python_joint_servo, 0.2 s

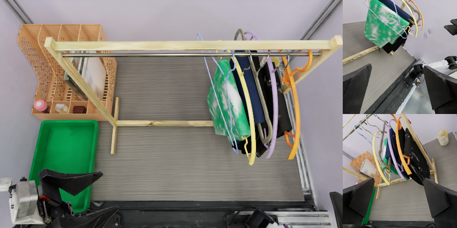R joints 48 36 110 -78 42 36, 91 -352 499, 99 9 -4, 5 -83 -56, 89. L joints -64 37 80 -42 -12 -24, 103 149 481, 61 -79 4, -72 -54 43, 89. Camera 85 3 970, 37 0 -93, 0 -100 0
right.servo_j([0.829, 0.623, 1.921, -1.358, 0.741, 0.635])
right.gripper.move(0.089)
left.servo_j([-1.111, 0.637, 1.403, -0.725, -0.205, -0.428])
left.gripper.move(0.089)

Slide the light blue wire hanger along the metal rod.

right.servo_j([0.822, 0.642, 1.913, -1.328, 0.732, 0.615])
right.gripper.move(0.049)
